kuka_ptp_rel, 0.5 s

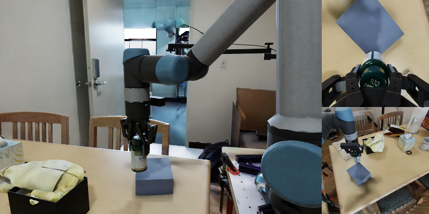R joints -210 -83 127 -133 -90 -273, 440 -96 161, -1 0 -100, -89 45 1, 47. Camera 253 522 443, 18 -96 -22, -98 -19 1

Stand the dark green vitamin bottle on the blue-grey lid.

PTP_REL {A1 -8.41, A2 1.40, A3 1.84, A4 -3.29, A5 -0.04, A6 -8.40}
GRIP(7.2)
